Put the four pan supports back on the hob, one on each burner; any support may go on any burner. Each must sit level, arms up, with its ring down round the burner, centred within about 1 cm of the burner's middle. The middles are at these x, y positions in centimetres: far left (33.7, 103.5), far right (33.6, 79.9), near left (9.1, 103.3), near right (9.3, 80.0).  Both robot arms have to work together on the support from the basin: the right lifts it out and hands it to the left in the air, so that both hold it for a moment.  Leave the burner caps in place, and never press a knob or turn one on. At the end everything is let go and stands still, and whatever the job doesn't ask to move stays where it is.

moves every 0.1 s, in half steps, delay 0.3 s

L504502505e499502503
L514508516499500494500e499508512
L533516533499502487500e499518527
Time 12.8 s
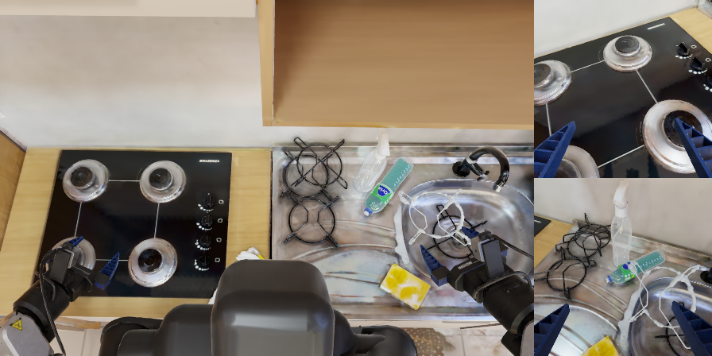C568 R595734312468557575592500539102e595699199 L391767314531556577592502462102e408745212

L550524552498504481500e498526543
L571526568497506475500e497532556
L592528581495510474500e499536569
L614526588492514473500e502538581
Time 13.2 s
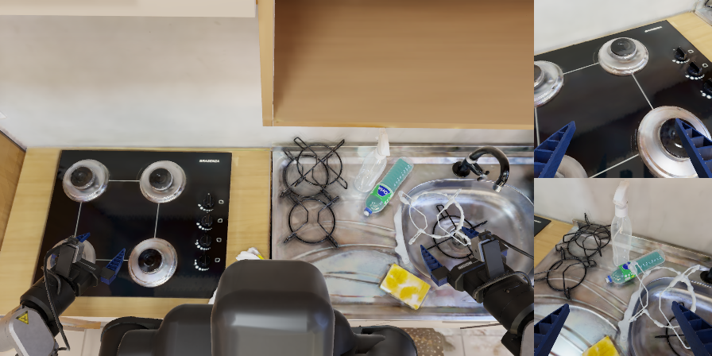C568 R595734312468557575592500539102e595699199 L397770320536554576592494461102e408748217

L634522594491516471500e504536591
L652516595488518475500e509532600
L668510592486522480500e513526609
L683500585488526484500e516518616
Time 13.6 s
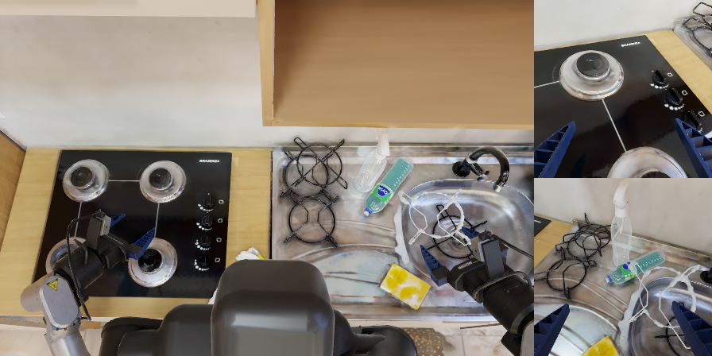C568 R595734312468557575592500539102e595699199 L418776337552550569585473456102e408754232

L690494573486528489500e522510620
L692490559486528498500e528500622
L690486544489528505500e531490620
L682484530492526512500e533480615
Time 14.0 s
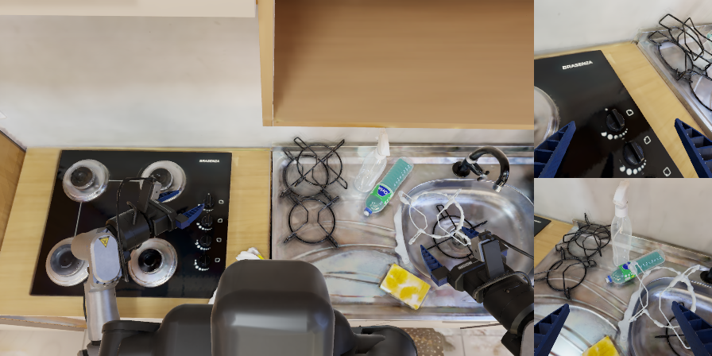C568 R595734312468557575592500539102e595699199 L453778354568550554574457447102e411758254

L665488518496524520500e535470609
L648488511500522524500e537462604
L629492507504518527500e539456594
L609494507509514529500e540452585
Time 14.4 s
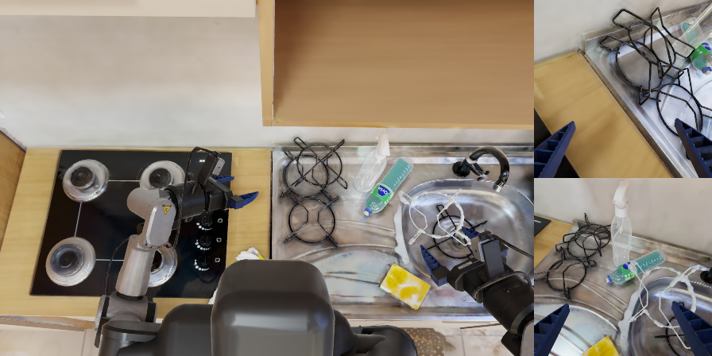C568 R595734312468557575592500539102e595699199 L489777361571559538567458439102e418755276

L587498508513510529500e537450575
L569496512516506530500e535448565
L553496515517504527500e533450557
L541492516520504524500e528454546
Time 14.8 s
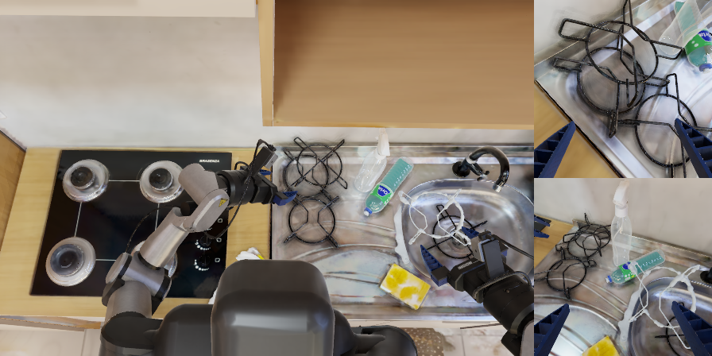C568 R595734312468557575592500539102e595699199 L512776362561571535568474432102e425746294

L528494518518502520500e524460537
L519494518517500517500e520466528
L511494515512500512500e516474519
L508494507508502507500e510484511
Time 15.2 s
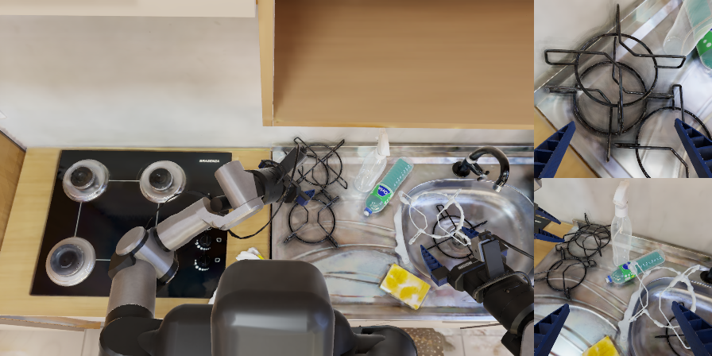C568 R595734312468557575592500539102e595699199 L520776366549576543570495429102e431737303

L504496505e504494505
hold
hold
hold
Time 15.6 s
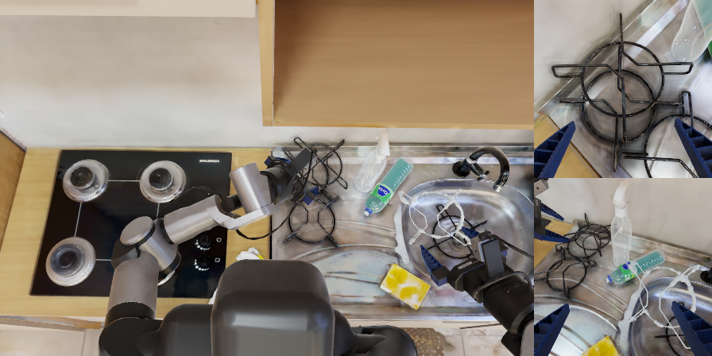C568 R595734312468557575592500539102e595699199 L521775368544576547570503429102e433733307

hold
L505508506500500500460
L510518513499500503460
L514522516500500504460
L516518515502500504460
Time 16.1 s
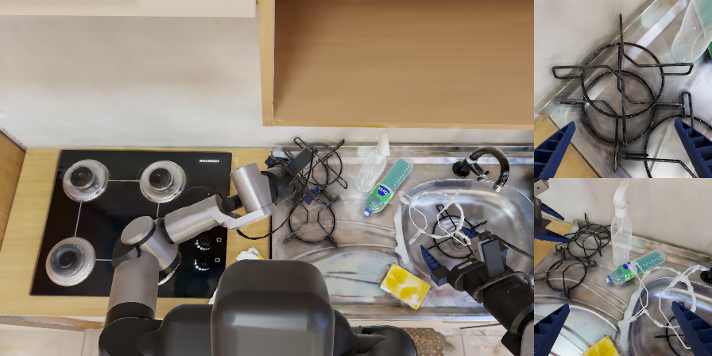C568 R595734312468557575592500539102e595699199 L522775368544576547570503429089e434733307

L516520515501500502466e518484509
L516520515499500503481e518482511
L512518516500500504494
L510512508
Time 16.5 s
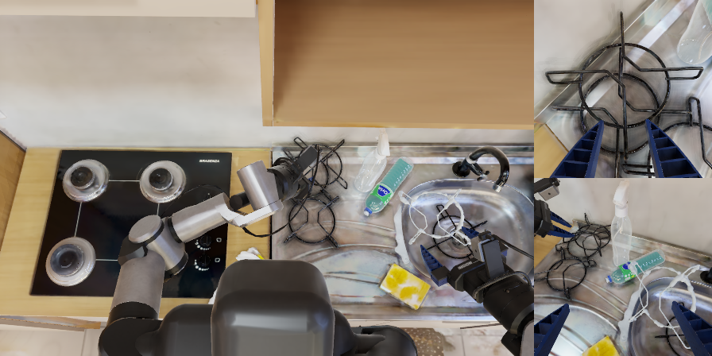C568 R595734312468557575592500539102e595699199 L525780371543577547570505429030e438732308

L507510506
L505510506
L503506503500500500476
L503500501500500500476e498490505
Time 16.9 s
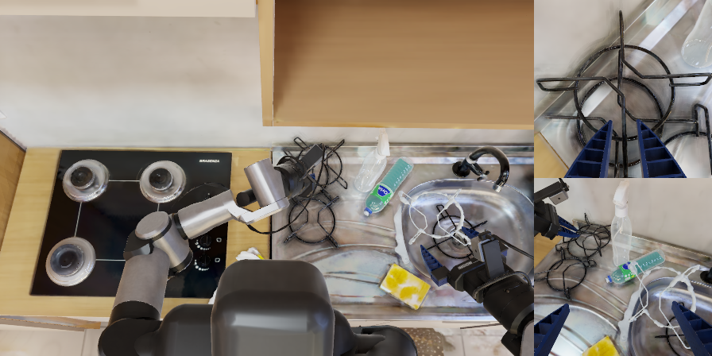C568 R595734312468557575592500539102e595699199 L527783374541578547570506429024e441730309

L500498500500500500488e496490506
hold
hold
hold
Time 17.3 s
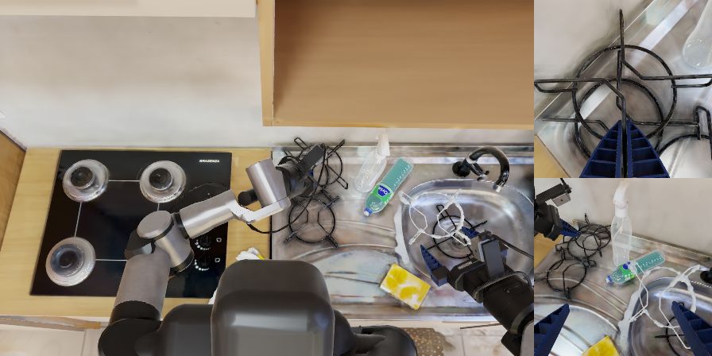C568 R595734312468557575592500539102e595699199 L527784374541578547570506429005e442730309

L501488497
L500476496
L501466497
L501466497
L503468497
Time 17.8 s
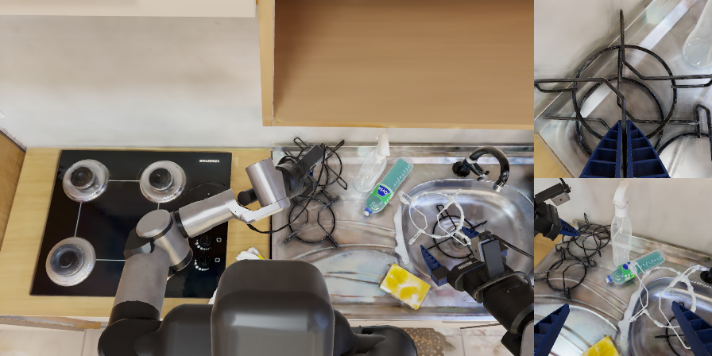C568 R595734312468557575592500539102e595699199 L527782373541578547570506429005e441729310

L502468495e492474512
L500466496e491472513
L500478500
L502492499
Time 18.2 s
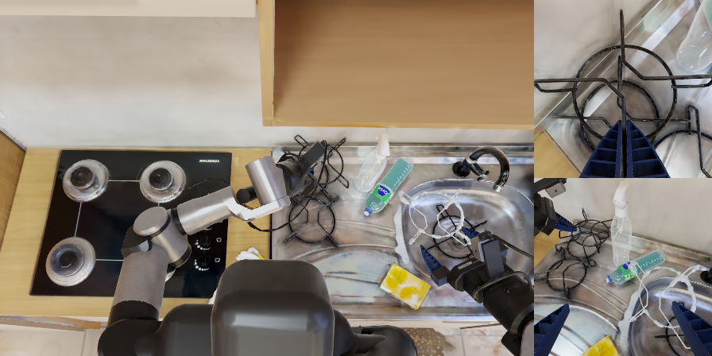C568 R595734312468557575592500539102e595699199 L527776372541578547571505429005e440726311

hold
hold
hold
L492498497499500498496e490504498
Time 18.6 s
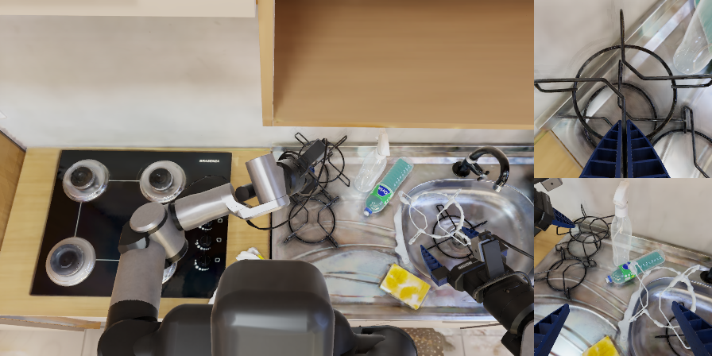C568 R595734312468557575592500539102e595699199 L527773372541578547570506429005e438725312

L465498492494502496496e465518490
L425500486490502493496e432536476
L388496481490502492496e403548461
L359492473492504493496e385550443
L343486469498506496496e380544428
L337484463505506502496e386534421
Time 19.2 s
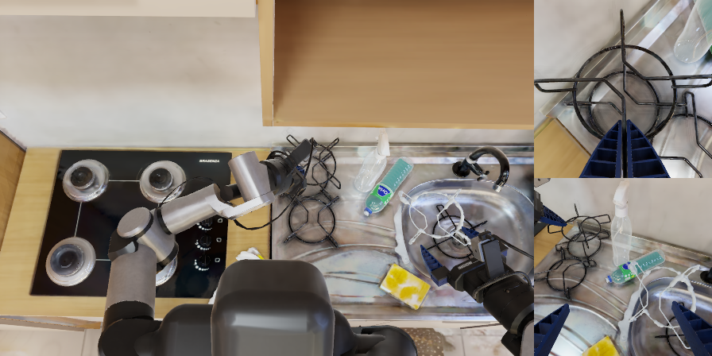C568 R595734312468557575592500539102e595699199 L514772369545579542568500427005e427729307

L353484458508506507496e401522420
L384490459507506510496e425510433
L430494473505504506496e456504457
L473498488e482502480
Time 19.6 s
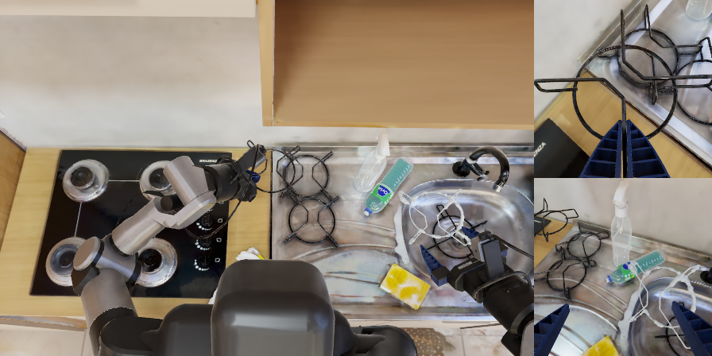C568 R595734312468557575592500539102e595699199 L483768361546578541563503423005e407736295

L494500496
hold
hold
hold
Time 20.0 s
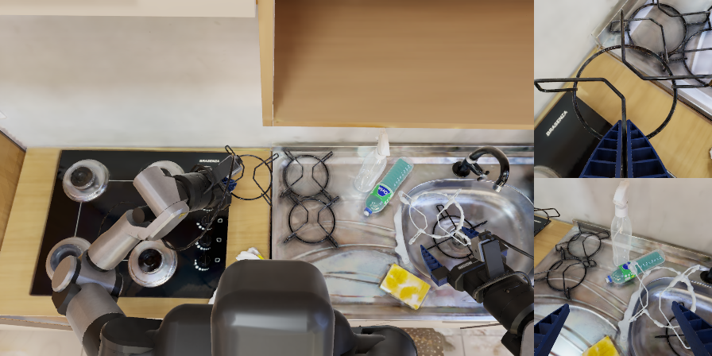C568 R595734312468557575592500539102e595699199 L474767358545579542562507422005e399737287

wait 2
L486506504499498498496e494504492
L451518514497490493496e481510469
L399536525493480490496e466514441
L347550527492472488496e456514419
L309556520497466488496e452510401
L290554507500462491496e454502396
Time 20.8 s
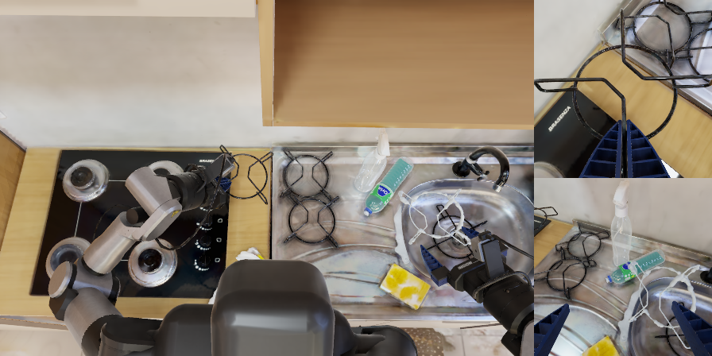C568 R595734312468557575592500539102e595699199 L465771361546578544566503425005e395738281

L294544494501464497496e461492406
L326530486503470501496e470488426
L386516487503480501496e482490451
L452508491500490500496e493496479
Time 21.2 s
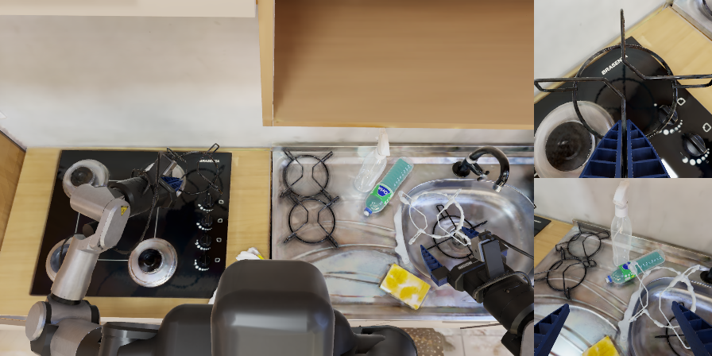C568 R595734312468557575592500539102e595699199 L425780363539575554582499442005e387739264

L490502498
hold
hold
hold
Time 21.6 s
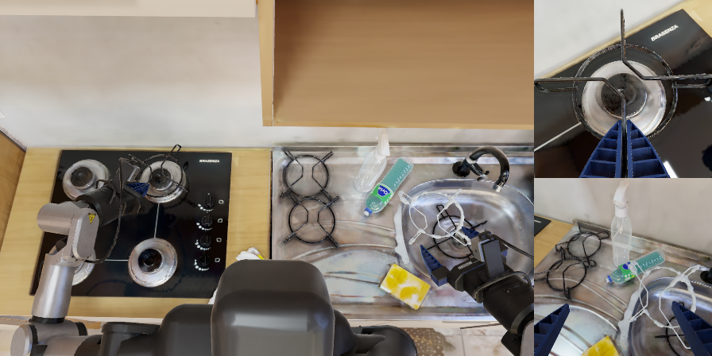C568 R595734312468557575592500539102e595699199 L411782361534574558587500450005e384738256

L500512500
L498524501
L499534498
L499532498
L501532497
L499522498
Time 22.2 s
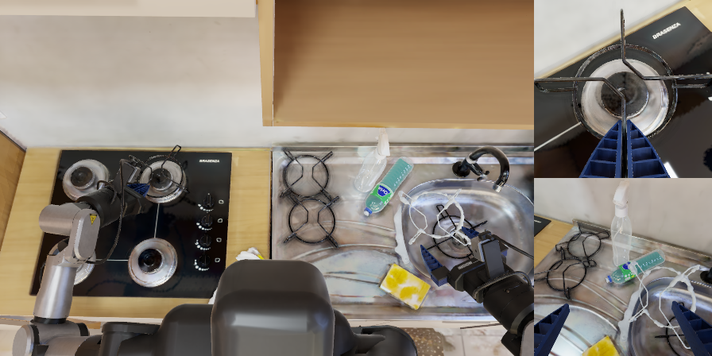C568 R595734312468557575592500539102e595699199 L411786362533574558587500450005e385739256

L501514497
L500510500
L502510499
L502508499
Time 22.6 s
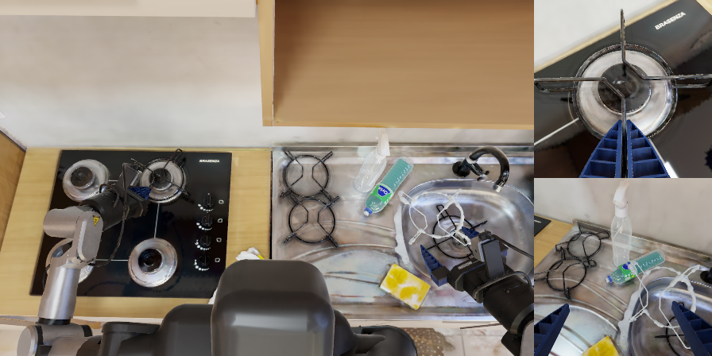C568 R595734312468557575592500539102e595699199 L410790362533574558587500450005e386741256

L502504499500502500530
L500504500500502500530
L500502500500500500522
L502502499500500500505
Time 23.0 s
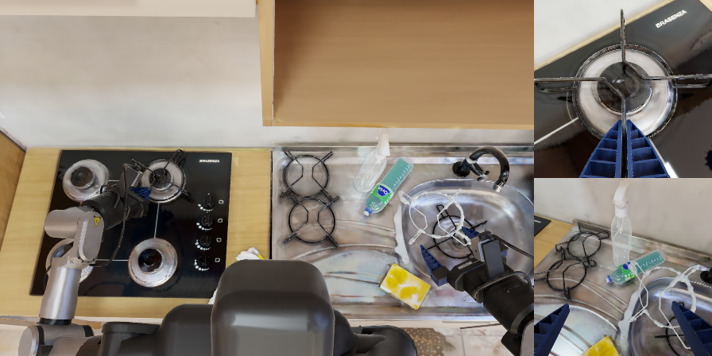C568 R595734312468557575592500539102e595699199 L411791362534574558586500450012e387741256

hold
hold
hold
L503492503498496501500
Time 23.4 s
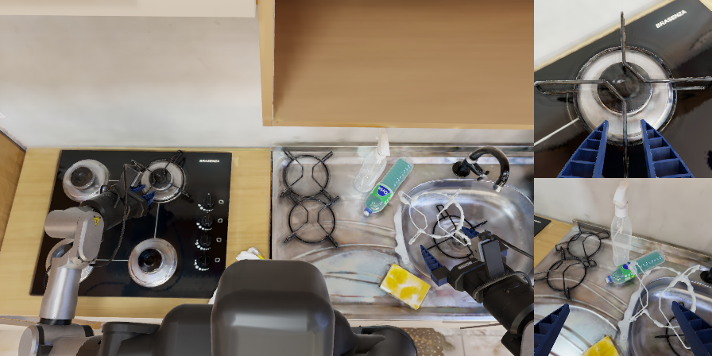C568 R595734312468557575592500539102e595699199 L411791362534574558586500450033e387741256

L508482507498494501500
L513472514501496502500
L513472514501494502500
L509480509
L508480507501498502500
L509478509499496503500
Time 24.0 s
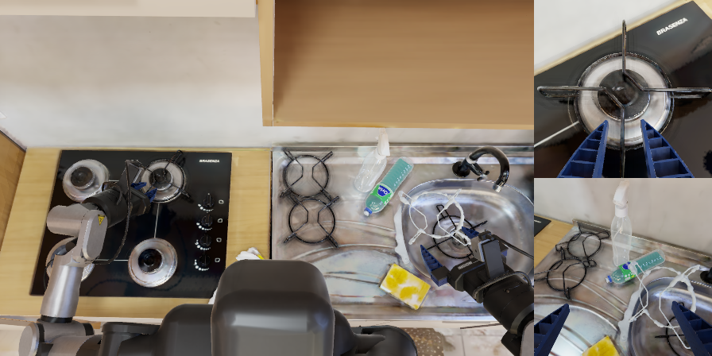C568 R595734312468557575592500539102e595699199 L413787363531575559589500454033e387741257

L512472512502494504500
L512472512502494504500
L510482508
L504490505
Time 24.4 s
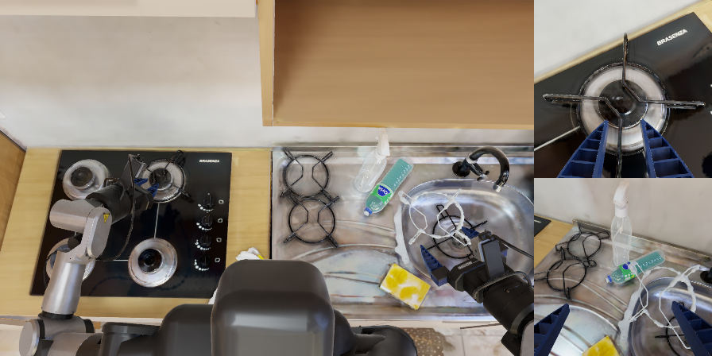C568 R595734312468557575592500539102e595699199 L414783365527575560591501458033e387740259

hold
hold
hold
L506498504e501498506
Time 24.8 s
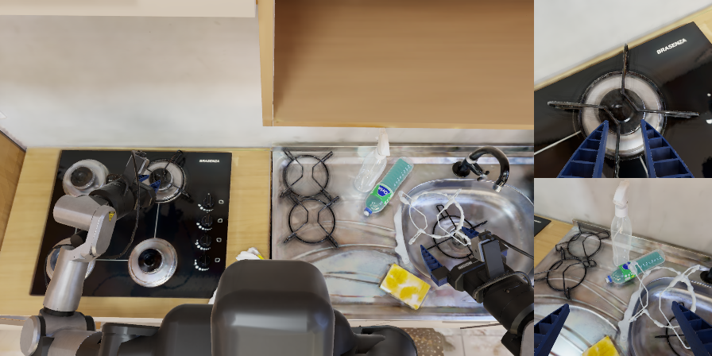C568 R595734312468557575592500539102e595699199 L415781366526575560591502458033e387740261

L527500510500502496500e505500515
L559502517498506492500e508502527
L589502525499510487500e515504542
L615500528500512487500e521504550
L634500528500514485500e525500559
L650498523499516487500e529496568
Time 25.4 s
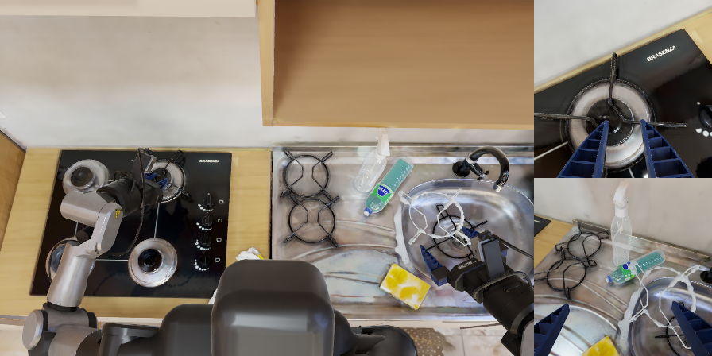C568 R595734312468557575592500539102e595699199 L426781369532574559589497455033e389740266

L658496517497518488500e534492574
L664496508498522490500e540486576
L663498499497522493500e542480577
L656500489496522495500e544474576
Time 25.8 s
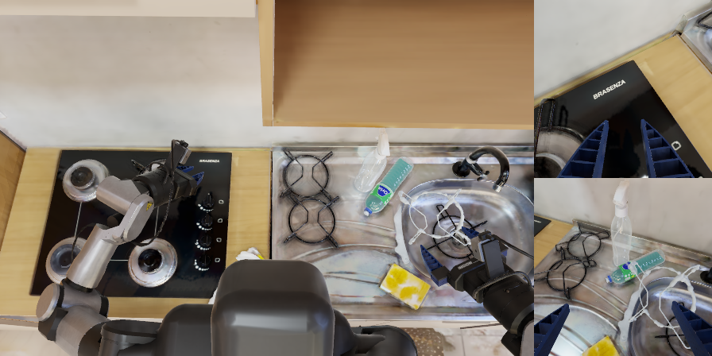C568 R595734312468557575592500539102e595699199 L455781373545572554584487447033e394739278

L644502482497520499500e544468572
L628506476499520503500e545464568
L609510474499520507500e546460562
L588514475500516509500e543458555
